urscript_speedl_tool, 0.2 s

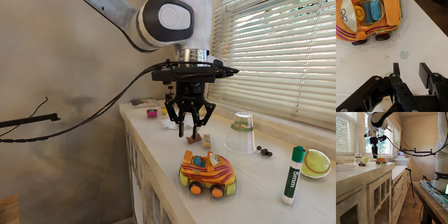R 54 185 424, -3 100 -6, -92 0 40, 36. Camera 263, 0 28 96, 100 1 0

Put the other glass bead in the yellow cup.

speedl(in_tool([0.004, 0.002, 0.058, 0.02, -0.12, 0.00]), a=5)
rq_move(152)
